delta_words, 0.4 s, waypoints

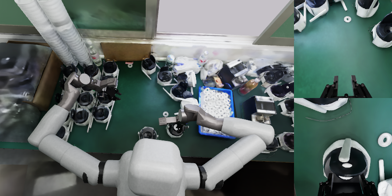R 226 1042 244, 0 100 -2, -2 2 100, 56. L -162 940 416, 67 74 -5, -7 0 -100, 28. Camera 1145, 2 92 40, 100 -2 0

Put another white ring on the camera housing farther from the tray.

R right 17 up 82 away 9 tipnear 5 cw 4 tipleft 1 open 1 L left 1 tipaway 0 open 1
